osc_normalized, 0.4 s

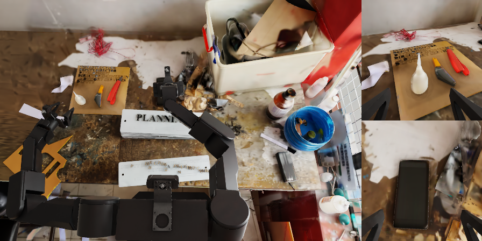R 604 11 122, 59 6 -80, 9 -100 -1, 94. L 489 496 123, 90 -35 -25, -36 -93 0, 75. Camera -7 -44 1234, 37 -1 -93, 1 -100 1

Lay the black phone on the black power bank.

[0.083, 0.149, -0.241, -0.006, -0.013, -0.032, -1.00, 0.000, 0.000, 0.000, 0.000, 0.000, 0.000, -0.51]
